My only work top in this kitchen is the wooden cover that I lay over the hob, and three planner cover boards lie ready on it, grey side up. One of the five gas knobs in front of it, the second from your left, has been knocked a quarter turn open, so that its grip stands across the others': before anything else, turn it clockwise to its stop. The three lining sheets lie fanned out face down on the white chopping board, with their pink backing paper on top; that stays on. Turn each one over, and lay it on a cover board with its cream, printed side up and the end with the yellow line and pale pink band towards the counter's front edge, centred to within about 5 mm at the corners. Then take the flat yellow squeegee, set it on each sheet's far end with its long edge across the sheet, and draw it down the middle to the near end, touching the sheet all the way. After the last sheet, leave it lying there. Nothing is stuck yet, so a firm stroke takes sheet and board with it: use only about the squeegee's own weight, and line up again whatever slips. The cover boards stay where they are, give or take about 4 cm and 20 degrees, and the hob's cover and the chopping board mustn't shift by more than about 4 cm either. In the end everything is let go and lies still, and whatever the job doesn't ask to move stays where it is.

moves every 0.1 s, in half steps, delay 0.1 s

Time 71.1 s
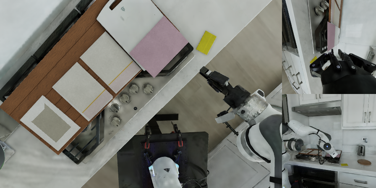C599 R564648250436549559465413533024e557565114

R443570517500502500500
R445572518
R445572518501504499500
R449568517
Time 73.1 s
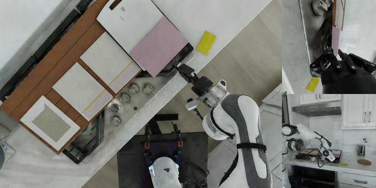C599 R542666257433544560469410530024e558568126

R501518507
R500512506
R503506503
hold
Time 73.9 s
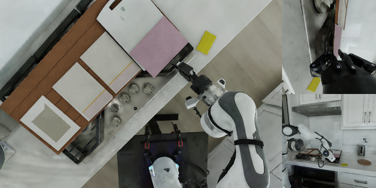C599 R542669258435546561467411532024e558569128

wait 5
R489504506
R479512515
R473516521
R474520528
R483518525
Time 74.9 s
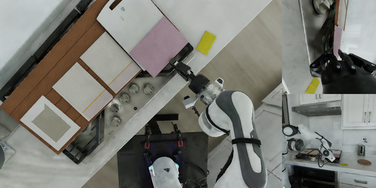C599 R539669259434546560466411531024e557569128

R493514521
R497502517506504506500
R499490516510504510500
R499480513518504518500
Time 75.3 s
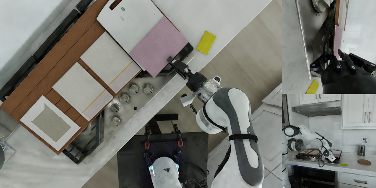C599 R538670260434545560467411531024e558570130

R497472508525502528500
R501474504531502534500
R507478499531500537500
R507490496523500526490
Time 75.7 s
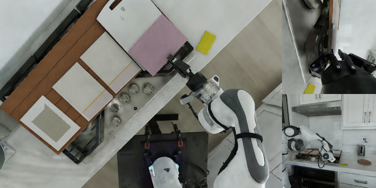C599 R536666262430530565478404520024e559570131

R506496497514502517490
R501496499507502510493
R497494497504502507500
R497492497503500506500
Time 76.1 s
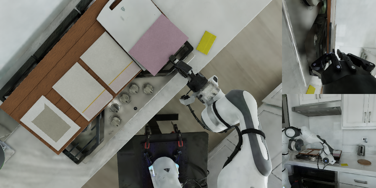C599 R538666262429520567485402514014e562572134

R499494496503500506500
R499496496
R500500494
R499502496
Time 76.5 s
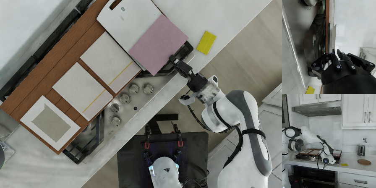C599 R537665262428518567487402512014e562572134

R500502497
R499500499500500500486
R499500501500500500486
R499500501500500500490
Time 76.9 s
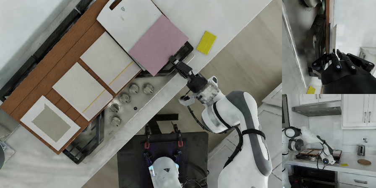C599 R537665262428518567487402512007e562572133

hold
hold
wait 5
R499468501497502500498
R496438501494502500498
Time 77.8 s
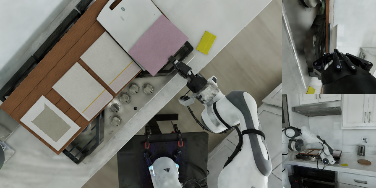C599 R537665262428517567488402512002e562572134

R482400504479506499498
R467372507465508498498
R453366501451510496498
R445368496446512494498
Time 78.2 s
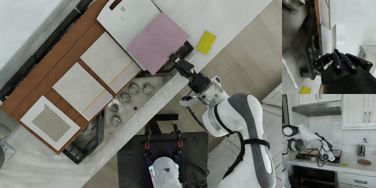C599 R535653263429522567489403521002e558569127

R445386490443514494498
R449402486442516496498
R453420481442518496498
R458428480442520496498
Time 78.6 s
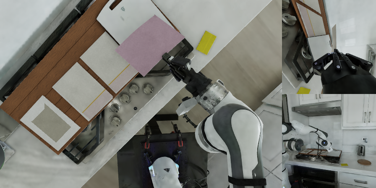C599 R525636261432541561488412547002e550564115

R456436476443520497498
R455438474445522496498
R452442469446522497498
R448444464445520498498
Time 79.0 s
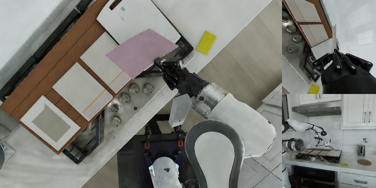C599 R518629257437557552490427568002e546563109

R445448456445518498498
R445452453445518498498
R444456449445518498498
R442458447443518497498
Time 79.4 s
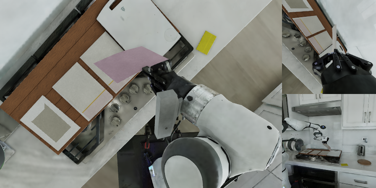C599 R507622249441572537496452587002e544563106

R441464446443518497498
R439466447445520496498
R437472450445520496498
R432476452446518494498
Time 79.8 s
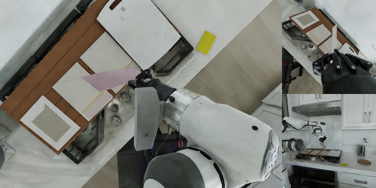C599 R497618239443580519502478598002e543563106

R452482472460514497498
R452486474462514496498
R448488470458514497498
R456488476465512496498
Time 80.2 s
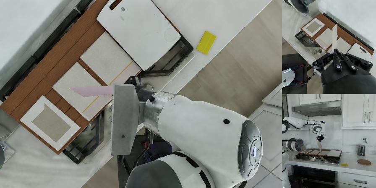C599 R488617231444583504507500600002e543563108

R446490474463512494498
R439492470459514493498
R446492474463512494498
R441494474463512494498
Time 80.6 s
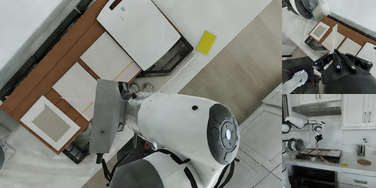C599 R479618224445583491511518598002e543564113

R438496472460514494498
R444496477465512493498
R436498476463512494498
R431500473460512494498
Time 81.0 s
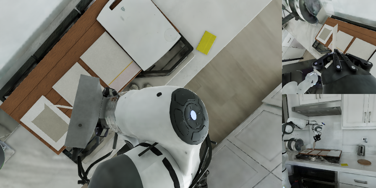C599 R469619218444580478515536592002e543565118

R435498477463512494498
R428500476463512494498
R422502476462514496498
R424500477463514497498
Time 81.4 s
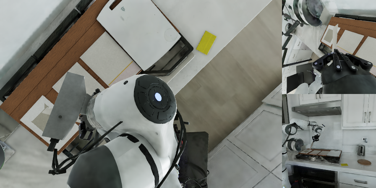C599 R461620212445577468519549585002e543567123

R418502477460512497498
R415504477460512497498
R415506477460512497499
R412510480460512497499
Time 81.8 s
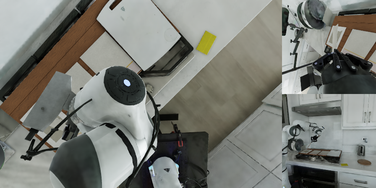C599 R448624206444570456524565573002e542570131

R410512480460512497499
R408514481460514497499
R407522486462514498499
R407528488463514497499
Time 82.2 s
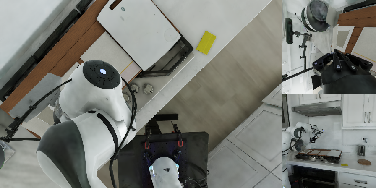C599 R437627201443562447526576560002e540573137

R411532495467514496499
R425524501475512497499
R438524505480510497499
R448520510483510497499e470524524
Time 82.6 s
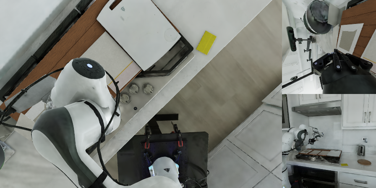C599 R426633197441553439528584546002e537578144

R455520511487510496499e469520517
R460520511490510496499
R466516511493508496499
R470512513494508494499
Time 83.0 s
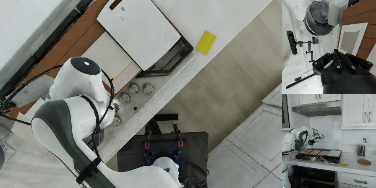C599 R420637195440547436528588538002e534581147

R472512514494508494499
R473512515494508494499
R472512514494508494499
R473512515494508494499e473508501
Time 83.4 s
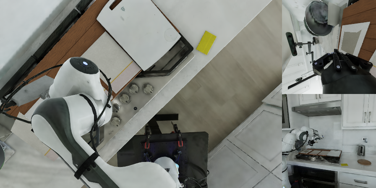C599 R419639194439546435529589536002e533582148

R476508515497508494499e473506498
R480504514500506494499
R486498511501504496499
R489494514501504496499
